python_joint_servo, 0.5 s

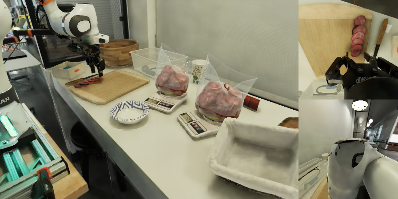R joints 37 24 -7 -135 14 163 12, 459 260 59, 5 8 -100, -9 99 7, 66. Camera 1 -667 416, 59 66 -47, 73 -68 -3
arm.servo_j([0.644, 0.413, -0.117, -2.351, 0.244, 2.847, 0.211])
arm.gripper.move(0.066)

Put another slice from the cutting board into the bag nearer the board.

arm.servo_j([0.698, 0.520, -0.167, -2.236, 0.205, 2.775, 0.281])
